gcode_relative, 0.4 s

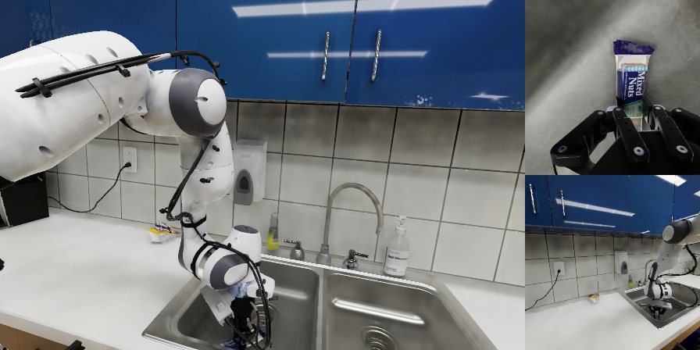R 503 -156 -112, 0 1 -100, 65 76 0, 29. Camera -93 -350 487, 95 25 -17, 26 -96 6

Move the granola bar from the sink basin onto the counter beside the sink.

G91 G1 X0.0 Y0.6 Z53.2 A0.0 B0.0 C0.0 S0.0
